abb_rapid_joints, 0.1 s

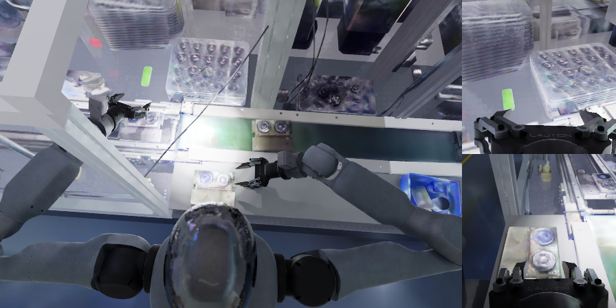R joints -144 -15 102 127 58 -19 -40, 298 -41 87, 0 77 -64, 100 0 0, 53. L joints 86 -1 -54 -118 -95 31 -15, 541 326 137, 78 -21 -59, -27 -96 -2, 101. Camera 23 -21 1061, 34 1 -94, 6 -100 2
T_ROB_R: MoveAbsJ [-143.7,-14.7,101.9,127.1,57.6,-19.2,-40.4], vmax, fine, tool0;
T_ROB_R: g_MoveTo 53.2;
T_ROB_L: MoveAbsJ [86.5,-0.7,-53.7,-118.2,-95.2,30.8,-15.2], vmax, fine, tool0;
T_ROB_L: g_MoveTo 101.0;

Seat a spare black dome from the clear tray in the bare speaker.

T_ROB_R: MoveAbsJ [-143.5,-14.6,102.2,127.2,57.8,-19.1,-40.3], vmax, fine, tool0;
T_ROB_R: g_MoveTo 54.2;
